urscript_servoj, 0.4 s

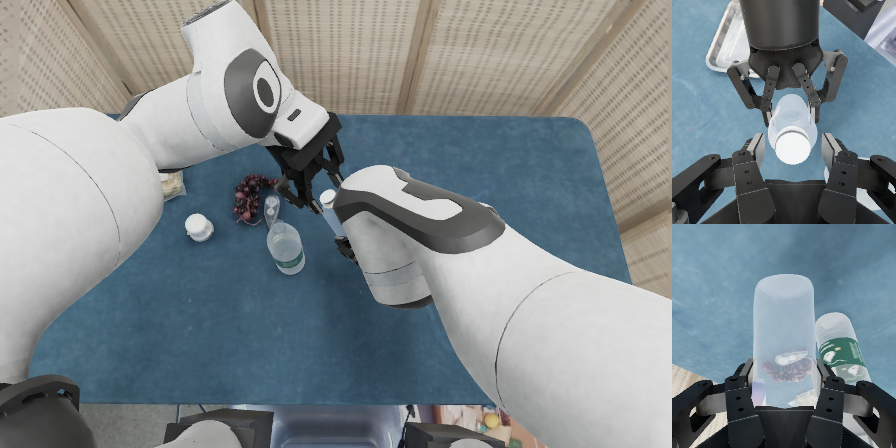R joints 29 -1 4 -148 91 165 22, 431 5 160, 30 50 -81, -86 52 0, 49. L joints 0 2 -11 -125 -31 112 85, 458 51 252, -27 -43 -86, -81 58 -4, 51. Camera 153 17 873, 37 2 -93, 6 -100 0
servoj([0.4991, -0.0140, 0.0724, -2.5847, 1.5946, 2.8774, 0.3863]) # right
rq_move(108) # right
servoj([-0.0056, 0.0381, -0.1922, -2.1782, -0.5324, 1.9598, 1.4811]) # left
rq_move(102) # left

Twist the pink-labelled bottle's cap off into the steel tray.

rq_move(227) # right
servoj([-0.0078, 0.0392, -0.1950, -2.1896, -0.5367, 1.9781, 1.4867]) # left
rq_move(235) # left
